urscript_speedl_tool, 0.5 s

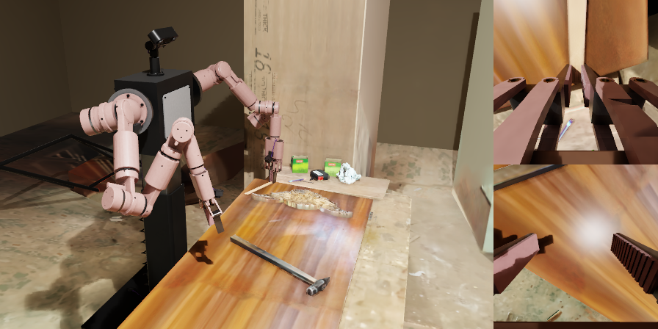R -92 702 1353, 28 96 -9, 35 -19 -92, 81. L 116 826 2072, -3 100 2, -77 -4 63, 11. Camera 888, 0 34 94, 100 0 0

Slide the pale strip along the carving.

speedl(in_tool([0.000, 0.000, 0.000, 0.00, 0.00, 0.00]), a=5) # right
rq_move(0) # right
speedl(in_tool([-0.024, 0.007, -0.001, 0.01, -0.01, -0.15]), a=5) # left
rq_move(254) # left
